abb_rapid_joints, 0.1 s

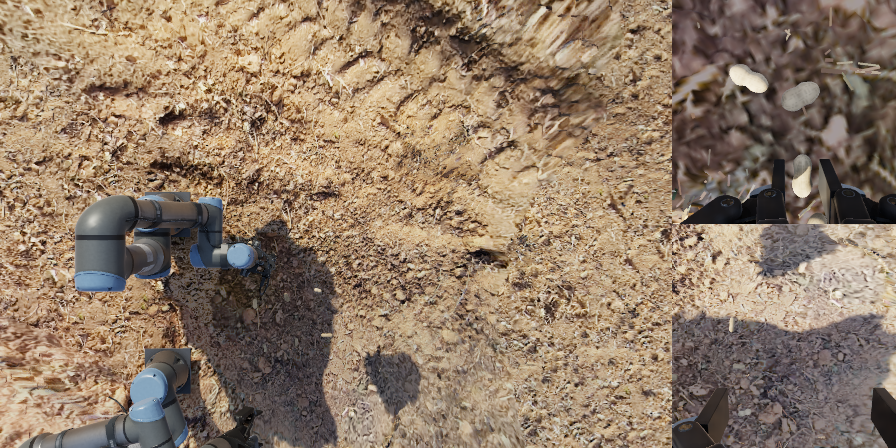R joints -72 -55 -112 -76 83 16, 379 -329 456, 47 3 -88, 1 -100 -2, 87. L joints -91 -91 -148 -30 85 20, 306 120 33, 1 -10 -100, -36 -93 9, 23. Camera 562 250 1991, 2 0 -100, 100 0 2
T_ROB_R: MoveAbsJ [-71.5,-55.0,-111.8,-76.2,82.9,15.9], vmax, fine, tool0;
T_ROB_R: g_MoveTo 87.1;
T_ROB_L: MoveAbsJ [-90.7,-91.0,-148.4,-30.0,84.5,20.0], vmax, fine, tool0;
T_ROB_L: g_MoveTo 23.0;

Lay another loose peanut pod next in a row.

T_ROB_L: MoveAbsJ [-90.5,-91.0,-148.5,-30.0,84.2,20.2], vmax, fine, tool0;
T_ROB_L: g_MoveTo 11.2;
